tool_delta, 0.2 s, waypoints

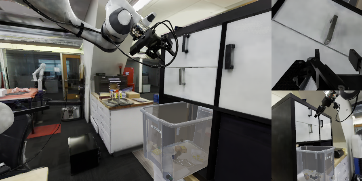R 158 -72 659, 76 58 28, -57 40 72, 57. Camera 542, 0 15 99, 100 -2 0

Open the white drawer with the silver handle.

R511504536494507527501
